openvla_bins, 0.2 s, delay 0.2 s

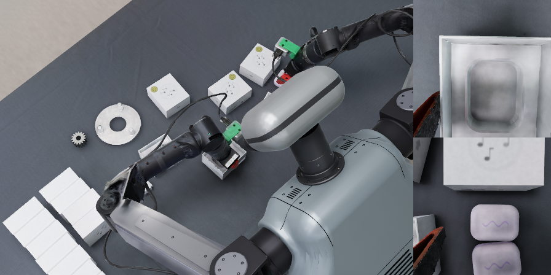R 245 -205 1558, -34 17 92, 58 -73 35, 91. L 46 52 1452, 20 24 95, 72 62 -31, 82. Camera 1390, 0 -43 -90

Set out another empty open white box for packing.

128 128 128 128 128 128 255 144 151 113 134 133 131 113
